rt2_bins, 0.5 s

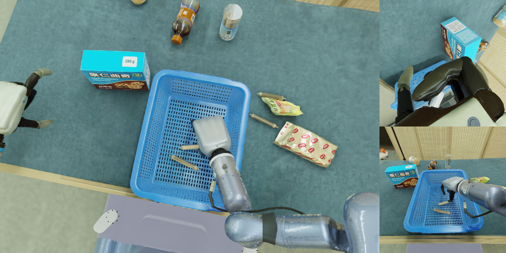R 363 -6 40, -23 45 -86, 89 45 0, 42, tips -31 96 116, -48 130 135, -43 83 84, -52 90 63, -65 85 49. L 360 367 181, 46 -52 -72, 86 4 52, 106, tips 14 67 141, 28 160 148, 27 82 90, 50 87 92, 55 81 62. Camera 223 10 805, 22 2 -97, 21 -98 3

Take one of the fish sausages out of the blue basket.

0 121 132 126 128 128 128 155 128 128 128 128 128 128 128 128 128 128 128 128 128 128 128 128 128 128 128 128 128 0 128 128 128 128 128 128 128 128 128 128 128 128 128 128 128
